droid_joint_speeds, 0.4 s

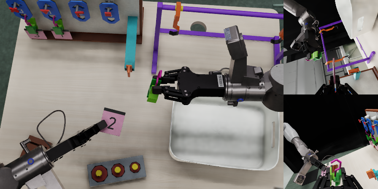R joints 66 50 -108 -87 89 -15 52, 357 -10 267, -4 100 -5, 88 1 -47, 23. L joints 1 66 64 -103 70 13 43, 279 108 193, 58 -81 -3, 22 19 -96, 2. Camera 124 9 975, 28 2 -96, 7 -100 0

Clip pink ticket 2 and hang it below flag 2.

[-0.03, -0.26, 0.06, 0.29, 0.36, 0.32, 0.21, 0.83, -0.02, -0.46, -0.14, 0.39, 0.47, 0.25, 0.30, 1.00]
